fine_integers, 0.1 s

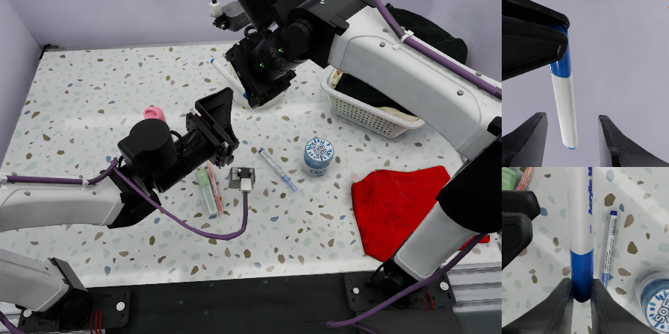R 301 -48 240, 45 38 -81, 65 -76 0, 12. L 302 0 232, 65 -76 -2, 16 17 -97, 30. Camera -136 -21 718, 52 -2 -85, -6 -100 -1
30051,-4796,24045,-26329,-9637,-8501,1170,30234,37,23197,-4402,18307,-16374,3011

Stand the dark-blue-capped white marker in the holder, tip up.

30035,-4702,24054,-26302,-9638,-8519,0,30432,-48,23695,-4451,18170,-16535,3098
